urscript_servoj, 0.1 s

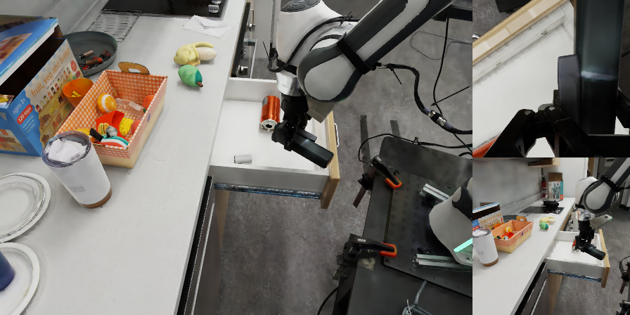R joints -10 4 5 -144 0 141 11, 429 -34 198, -12 2 -99, 26 96 -1, 57. Camera 341 538 809, 26 -58 -77, -91 -40 0
servoj([-0.1741, 0.0634, 0.0880, -2.5199, 0.0025, 2.4670, 0.1860])
rq_move(89)

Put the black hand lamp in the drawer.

servoj([-0.2224, 0.2223, 0.0500, -2.3299, 0.0059, 2.3946, 0.1144])
rq_move(205)
